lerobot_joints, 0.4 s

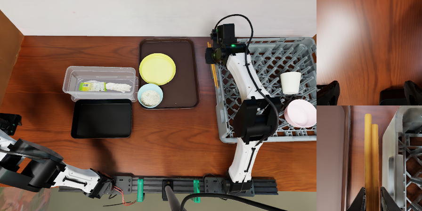R joints 7 127 112 -44 1 3, 550 -201 134, 51 3 -86, 6 -100 0, 13. L joints 59 106 101 -79 -3 -26, 183 572 183, 0 12 -99, 100 -8 -1, 64. Camera 38 35 903, 34 1 -94, 1 -100 -1
{"right_j1.pos": 7.3, "right_j2.pos": 126.6, "right_j3.pos": 111.6, "right_j4.pos": -44.4, "right_j5.pos": 1.3, "right_j6.pos": 2.6, "right_grip.pos": 15, "left_j1.pos": 59.2, "left_j2.pos": 106.4, "left_j3.pos": 100.6, "left_j4.pos": -79.2, "left_j5.pos": -3.0, "left_j6.pos": -25.8, "left_grip.pos": 71}

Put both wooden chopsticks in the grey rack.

{"right_j1.pos": 0.8, "right_j2.pos": 116.5, "right_j3.pos": 102.5, "right_j4.pos": -43.6, "right_j5.pos": -2.4, "right_j6.pos": -2.5, "right_grip.pos": 0, "left_j1.pos": 59.2, "left_j2.pos": 106.4, "left_j3.pos": 100.6, "left_j4.pos": -79.2, "left_j5.pos": -3.0, "left_j6.pos": -25.8, "left_grip.pos": 72}
